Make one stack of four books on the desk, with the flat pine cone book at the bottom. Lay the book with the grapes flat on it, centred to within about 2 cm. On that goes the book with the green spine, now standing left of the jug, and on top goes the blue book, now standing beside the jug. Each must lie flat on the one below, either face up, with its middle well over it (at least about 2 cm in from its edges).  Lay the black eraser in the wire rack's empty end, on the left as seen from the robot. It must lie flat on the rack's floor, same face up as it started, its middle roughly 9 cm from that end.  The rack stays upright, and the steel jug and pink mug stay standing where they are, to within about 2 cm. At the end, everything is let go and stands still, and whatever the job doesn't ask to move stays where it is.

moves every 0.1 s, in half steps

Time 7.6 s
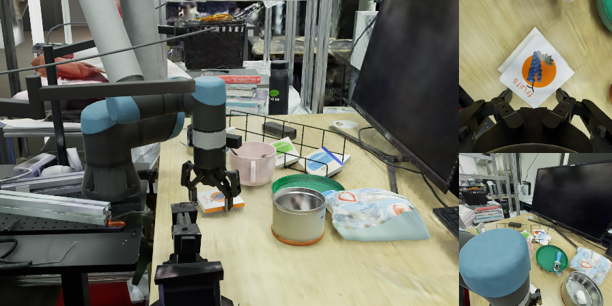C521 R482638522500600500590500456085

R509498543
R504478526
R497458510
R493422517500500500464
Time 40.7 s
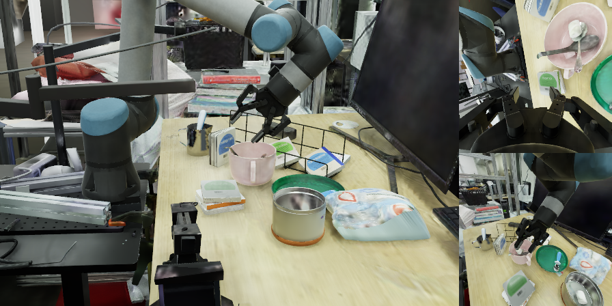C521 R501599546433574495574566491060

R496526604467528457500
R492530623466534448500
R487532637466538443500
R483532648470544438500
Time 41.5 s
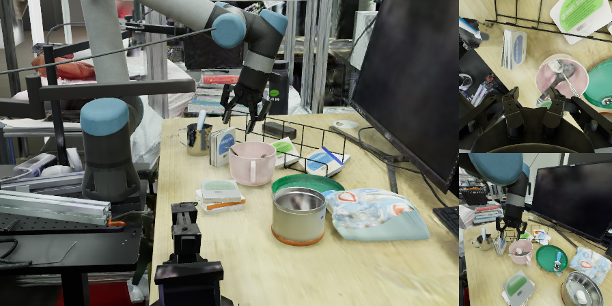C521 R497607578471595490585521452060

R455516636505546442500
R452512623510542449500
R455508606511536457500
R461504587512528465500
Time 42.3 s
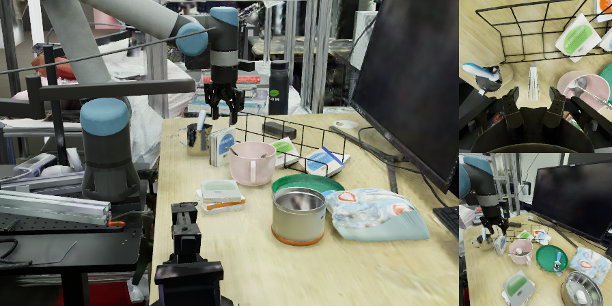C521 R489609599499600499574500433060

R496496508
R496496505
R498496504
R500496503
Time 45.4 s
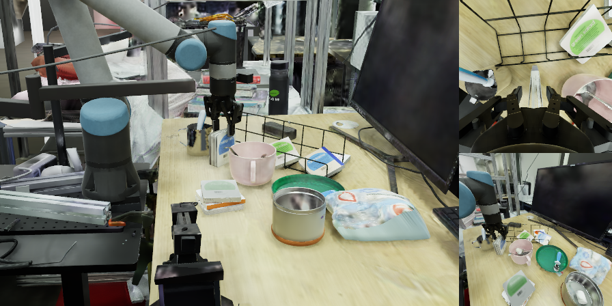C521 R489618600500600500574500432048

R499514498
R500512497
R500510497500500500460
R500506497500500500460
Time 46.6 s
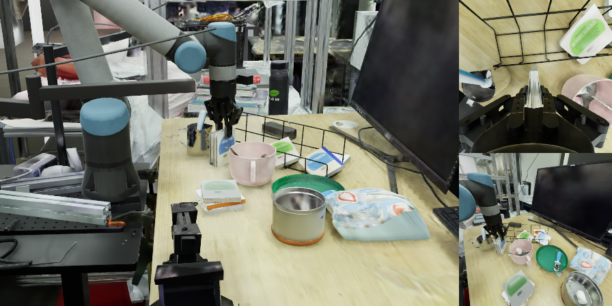C521 R489619599501600500574499433024

R497480500
R497458500
R498416494501498504490
R502382486
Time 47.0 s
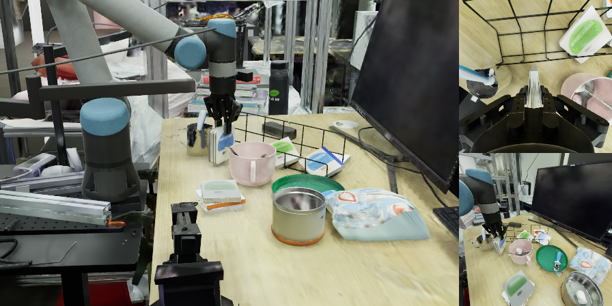C521 R488617599500600500574500433024

R505364455504490512490
R508358425506482518490
R510362397507476524490
R513368377509470530490
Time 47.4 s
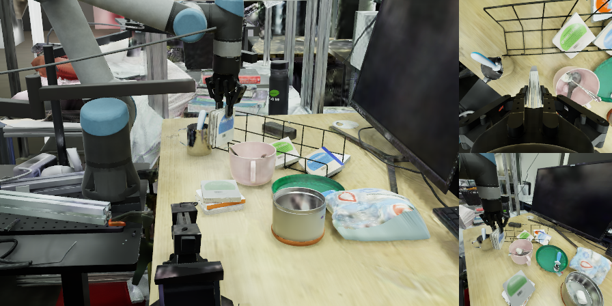C521 R489600591493600502578507437024

R509400400507476524490
R510404394509476526490
R511404389509474526490
R512396376509472530490
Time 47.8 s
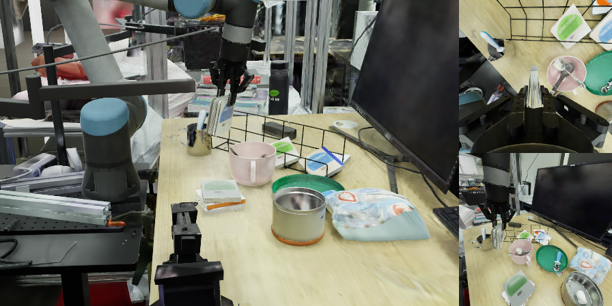C521 R491588578481598504583518447024

R512390366511470532490
R511396371509470530490
R511404381510472527490
R507430414507480520490
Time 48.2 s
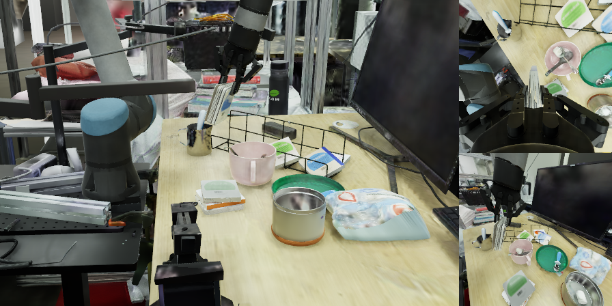C521 R492576563468595504585531458024

R506452444505488514490
R504472468503494508490
R503484483
R501490492
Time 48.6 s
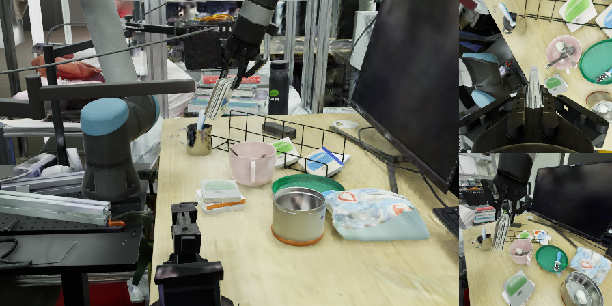C521 R492571558464593505586535462024

R502494496
R502496499
hold
hold
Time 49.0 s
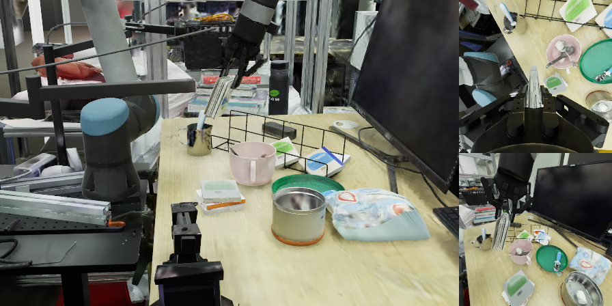C521 R493571558464593505585535462024

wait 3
R502516489499494506490
R509554461502476523490
R515606425507454547490
R515656391514432571490
R510688373523418587490
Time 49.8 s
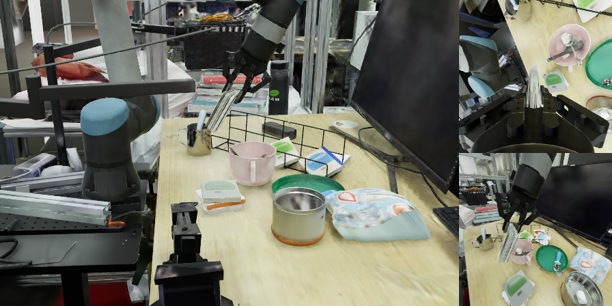C521 R495581550449586499584550476024

R502692373530418589490
R496662395529432578490
R493614429522454555490
R491570457514472534490
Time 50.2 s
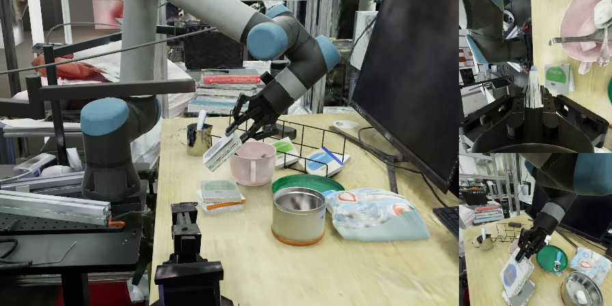C521 R495599538427567489567574504024

R494538477508486519490
R495520489504492509490
R497510495503496505490
R496506498
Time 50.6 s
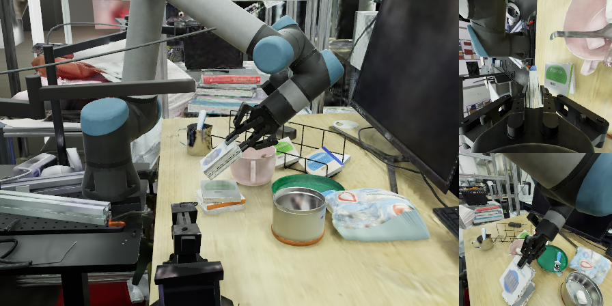C521 R495604535423562486561578510024

R497504500
hold
hold
hold
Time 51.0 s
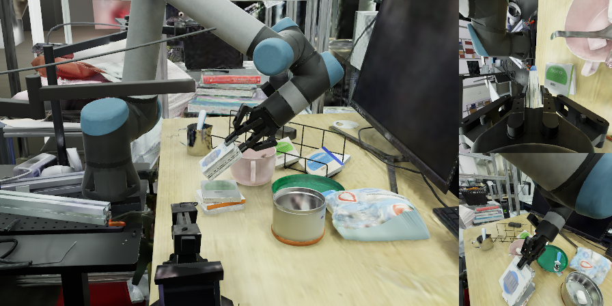C521 R494604535422562487561579511024

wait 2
R500510500
R500522500
R500534500
R500540500
R500544500
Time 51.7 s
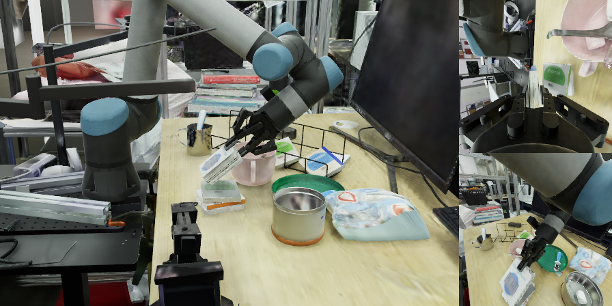C521 R494608535423562487561579511024

R500546500
R500546500
R500546500
R498536501498500501514
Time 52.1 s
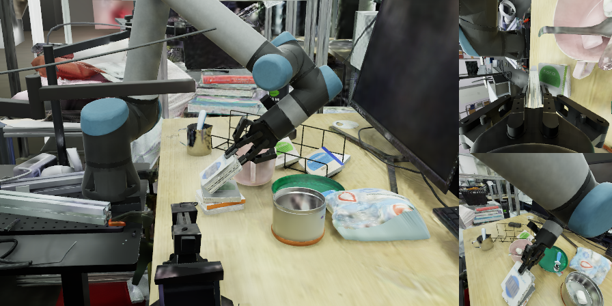C521 R494613535423562487561579511024

R498524501498500501513
R498516501498500501526
R500510500500500500526
R501512502500500500539
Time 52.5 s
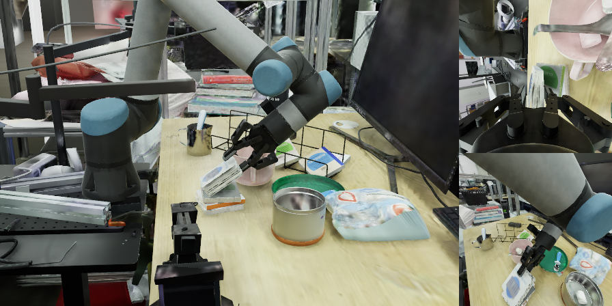C521 R494615535422562487561579510042

R503514500500500500526
R511522502500500500518
R518526504500500500513
R523530505500500500505
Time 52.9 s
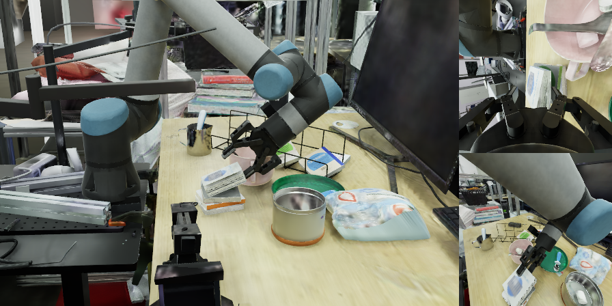C521 R495618535422562487561579510064

R529532506
R533532506
R536534506
R545510507
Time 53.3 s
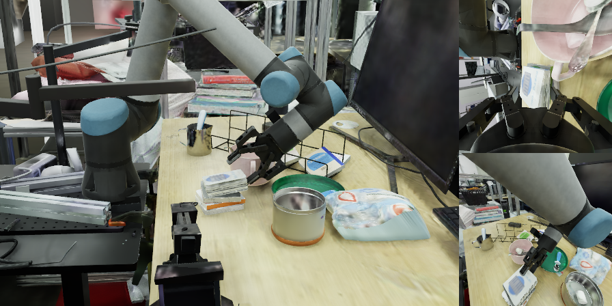C521 R498622536422561487561579510064

R553486509
R551440510
R548398512
R540370532503496493515
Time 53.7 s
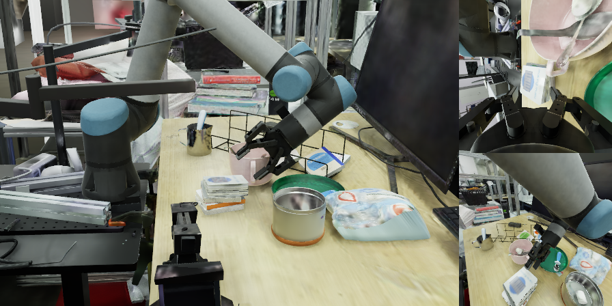C521 R504617537422561487560579511064

R534352552505492487515
R532348576508488480515
R530350594511484475515
R521384578509488479506
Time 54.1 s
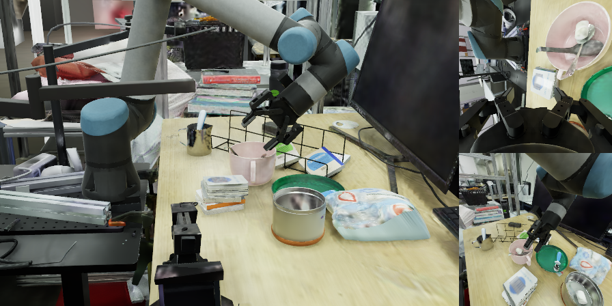C521 R507602543426566486564576514079

R519400575509488481500
R516410570509488481500
R513432552507492485500
R510452537505494489500
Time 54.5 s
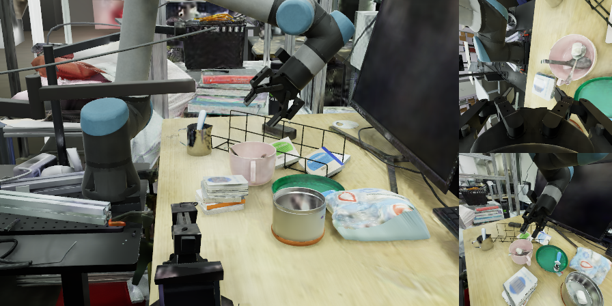C521 R510590552432572485569569521079

R506468523503496493500
R504480512
R503488508
R503490505
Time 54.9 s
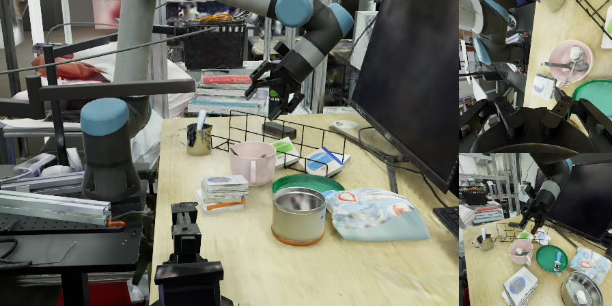C521 R510587554433573485570568522079

R502492503
R501494502
hold
hold
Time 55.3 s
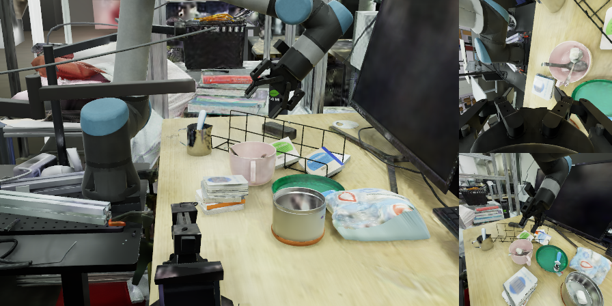C521 R510586555434574485570567522079

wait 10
R506508505499500498500
R524520527500496493500
R551538562500490483500
R578558606502484472500
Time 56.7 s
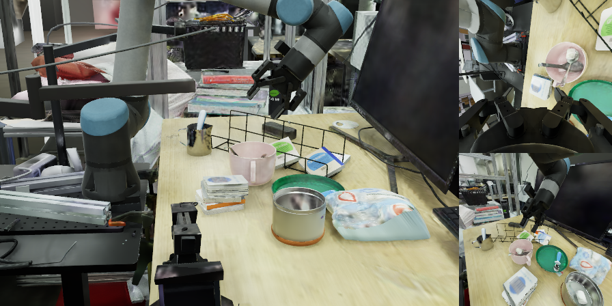C521 R512587556436575484571566523079

R605576656505478459500
R621590706508472450500
R597572674508476460500
R597576711513474456500
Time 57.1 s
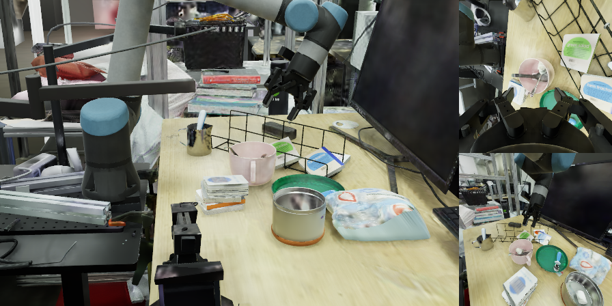C521 R526598577453586480580551532079

R591578747518470453500
R570562704515476462500
R563564743521472458500
R547562771525468455500
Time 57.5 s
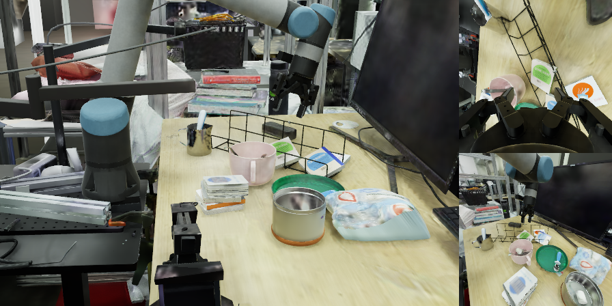C521 R535606603471594482583534544079

R532548720522474465500
R518546745526472464500
R500540751527472466500
R496530700523478474500
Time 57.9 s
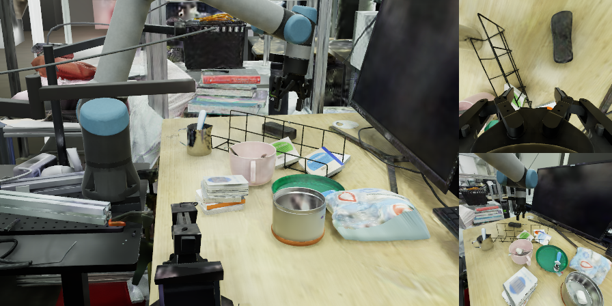C521 R538612632488599489581516556079

R484526698524476475500
R478522676522478479500
R479516646517482483500
R483512603513488488500
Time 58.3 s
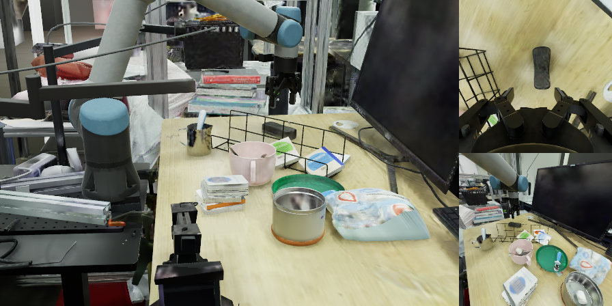C521 R536615653498600497577504564079

R489506567507492493500
R492504537505496497500
R498502521
R499502513
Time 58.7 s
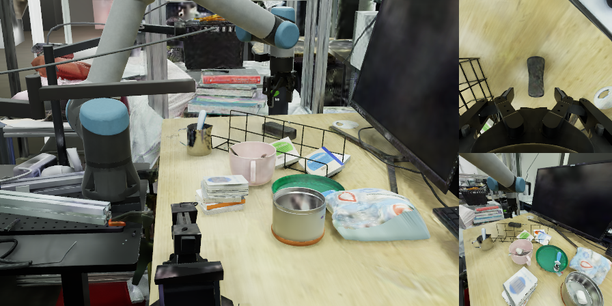C521 R535615658500600500575500566079

R500500507
R499500506
hold
hold
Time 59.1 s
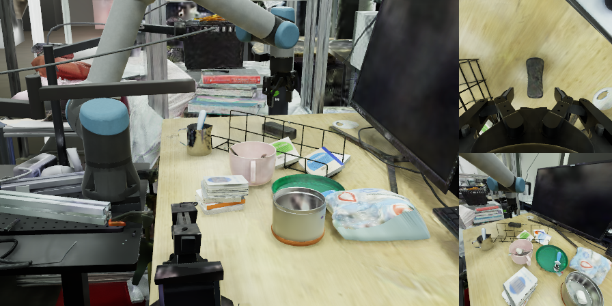C521 R535615659500600500575500566079

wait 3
R500512500
R501524502
R501534502
R500544503
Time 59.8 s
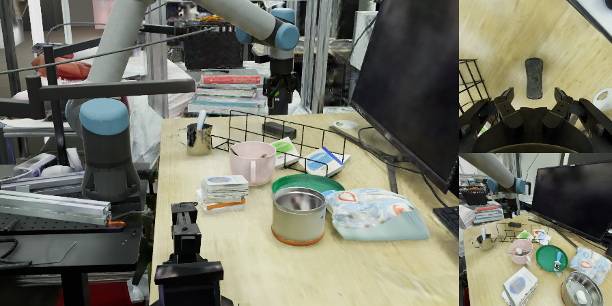C521 R535617660500600500575500566079

R498548501
R497548500
R496540498
R496538498
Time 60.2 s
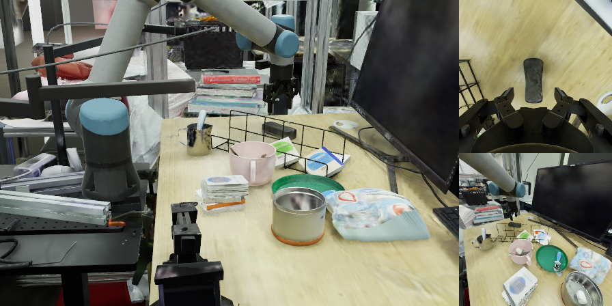C521 R535622660500600500575499566079

R496536498
R496534498
R496534498498498501488
R496532498498498501488
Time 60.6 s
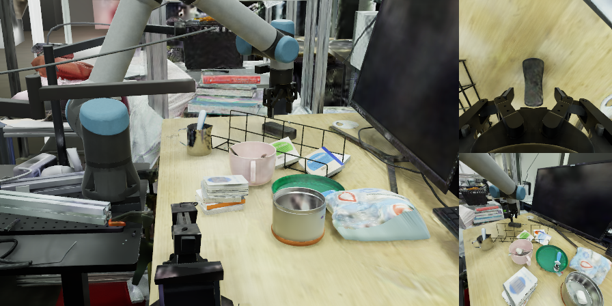C521 R535626660500600500575500566079

R498532497498498501488
R498530497
R498528497
R495524496
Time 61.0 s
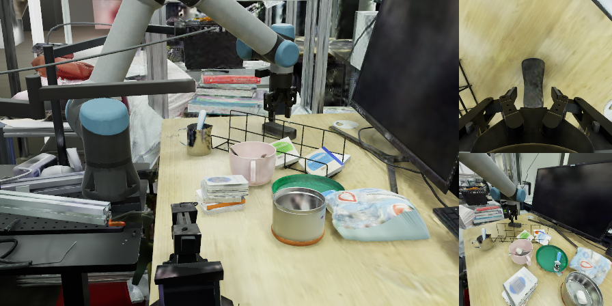C521 R535629660500600500575500566067

R495522496
R495520496
R495520496
R498518497
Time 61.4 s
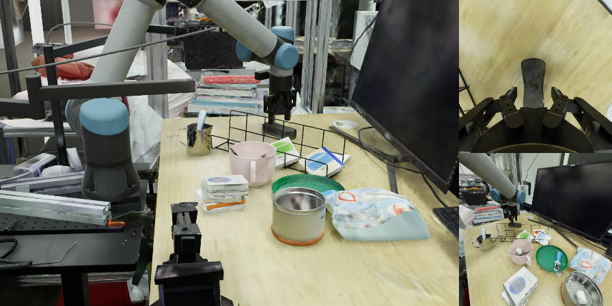C521 R535631660500600500575500566067

R498516497
R498516497
R498514497
R495514496
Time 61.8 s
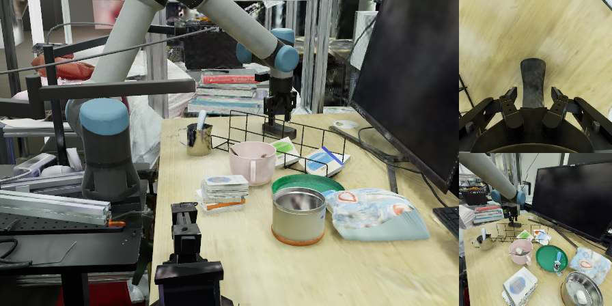C521 R535632660500600500575500567067

R495514496
R495514496
R496514498
R498512497
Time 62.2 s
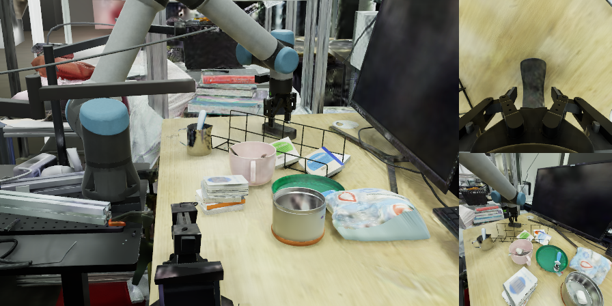C521 R535633660500600500575500567067

R498512497
R498512497
R497512495
R497512495
